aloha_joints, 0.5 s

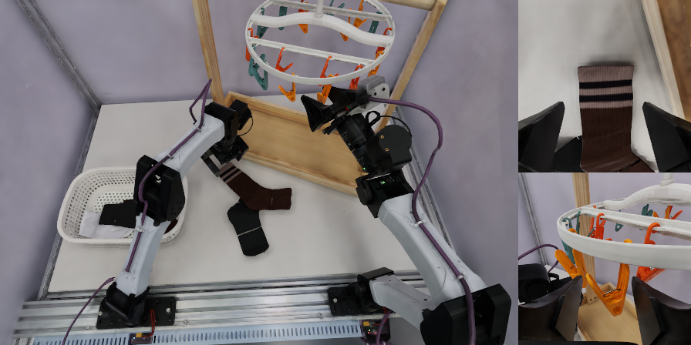R joints 13 62 51 31 -16 6, 357 -169 412, 82 47 33, 50 -86 -1, 54. L joints -32 141 131 -76 -18 -72, 423 66 56, 24 23 -94, 65 -76 -2, 85. Camera -126 -29 888, 52 -1 -85, -5 -100 -2
[-0.559, 2.465, 2.292, -1.332, -0.321, -1.257, 0.99, 0.228, 1.079, 0.883, 0.534, -0.276, 0.111, 0.63]

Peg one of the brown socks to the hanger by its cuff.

[-0.560, 2.449, 2.174, -1.214, -0.332, -1.277, 1.00, 0.231, 1.081, 0.886, 0.529, -0.274, 0.111, 0.63]
